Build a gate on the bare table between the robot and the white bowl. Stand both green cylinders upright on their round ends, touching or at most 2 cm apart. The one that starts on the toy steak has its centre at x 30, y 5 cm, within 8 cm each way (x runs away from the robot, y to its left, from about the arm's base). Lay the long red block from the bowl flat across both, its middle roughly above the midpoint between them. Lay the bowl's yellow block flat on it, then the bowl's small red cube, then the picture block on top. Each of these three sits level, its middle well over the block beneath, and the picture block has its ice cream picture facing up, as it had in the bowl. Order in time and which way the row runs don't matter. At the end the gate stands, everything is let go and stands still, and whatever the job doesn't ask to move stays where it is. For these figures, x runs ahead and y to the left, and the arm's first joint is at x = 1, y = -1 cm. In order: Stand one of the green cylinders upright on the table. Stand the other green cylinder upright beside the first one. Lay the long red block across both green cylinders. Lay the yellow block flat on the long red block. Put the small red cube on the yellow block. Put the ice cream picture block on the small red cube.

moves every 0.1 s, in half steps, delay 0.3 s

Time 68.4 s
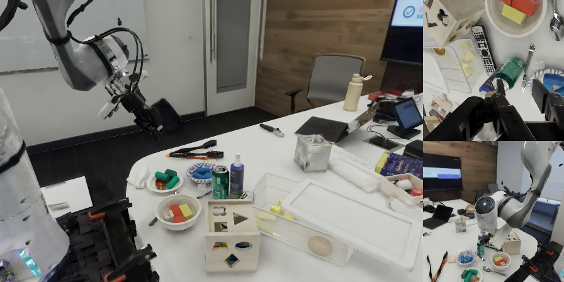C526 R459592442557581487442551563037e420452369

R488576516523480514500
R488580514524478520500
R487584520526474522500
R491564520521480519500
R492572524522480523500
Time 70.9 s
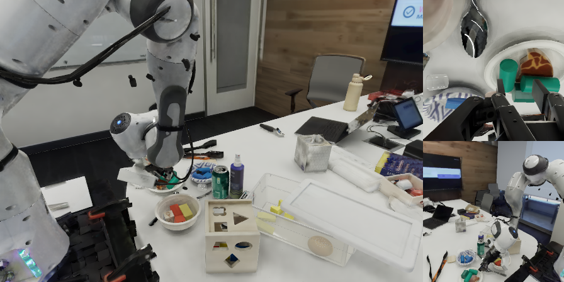C526 R454641456519586548407500537037e471490376

R507498505
R504500501
hold
hold
hold
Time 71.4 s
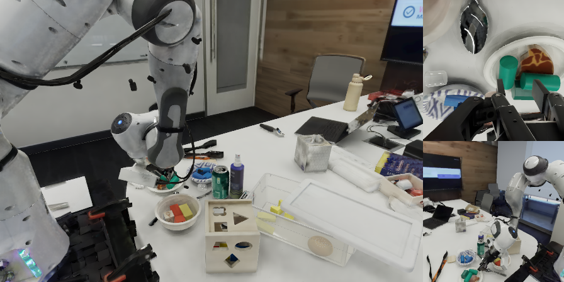C526 R455640457519585549407500536037e472491375

hold
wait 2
R506518511
R511534520
R514546526502498500500e527560504
R512552526e531568501
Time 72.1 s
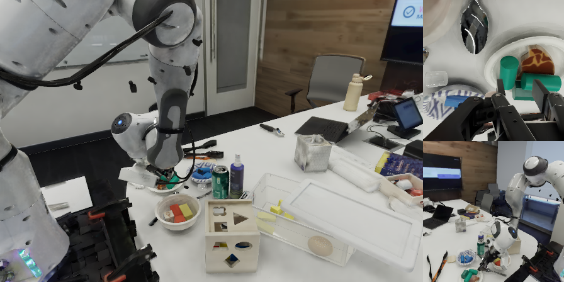C526 R455641457519585549407500536037e473492375

R510550521
R507544517
R506534513
R506526511e520542487
R505524507e520540485
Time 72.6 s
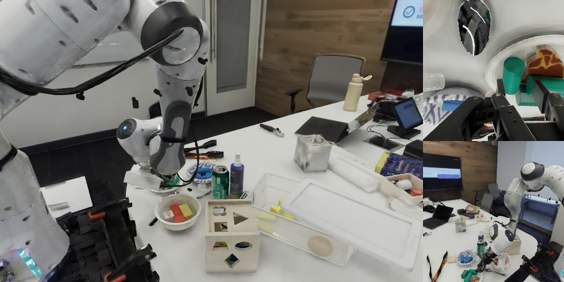C526 R457646461520585549407501536037e476499375

R505524505
R503524506
R501520506
R499512506e512526488
R499506504e510520488
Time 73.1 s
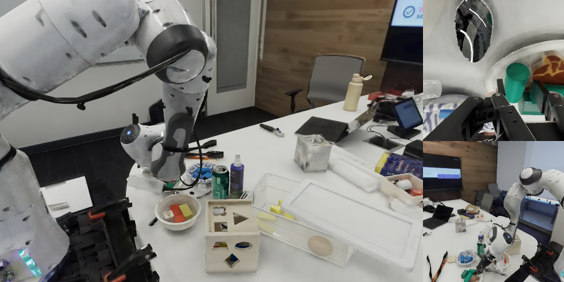C526 R458651463520585549407501536037e479505374

R498504502
hold
hold
hold
hold
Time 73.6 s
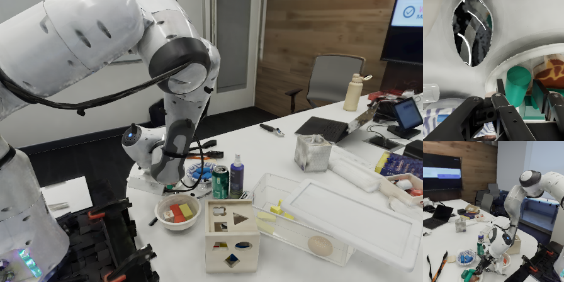C526 R459653463519585549407500536037e480509372

hold
hold
hold
R500498500498500500462
R500498500498500500462
R500498500500498500464
